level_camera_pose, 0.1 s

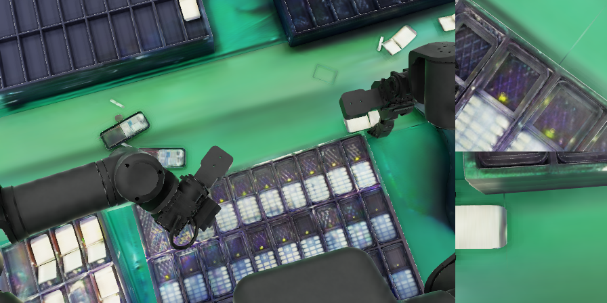R 336 1019 323, 0 100 -1, -23 1 97, 51. L -60 988 96, 0 100 0, 80 0 -60, 14. Camera 1030, 0 97 23, 100 0 0
R584755331500600499477501597051 L485747274500600500580500440014

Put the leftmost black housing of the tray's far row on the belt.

R584755331496600499476500597050 L485747274500600500580500440013
